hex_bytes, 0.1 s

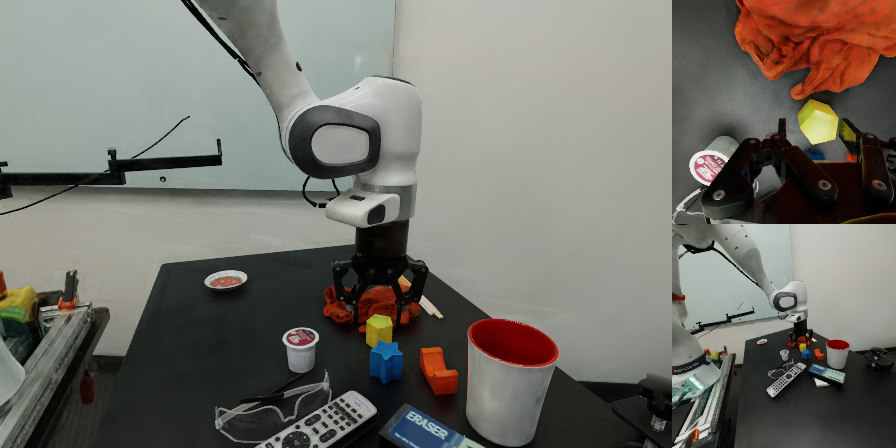R 61 304 507, -3 100 1, 100 3 3, 61. Camera 346, 0 28 96, 100 0 0

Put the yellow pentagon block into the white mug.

8067F98038077FC7F44E8
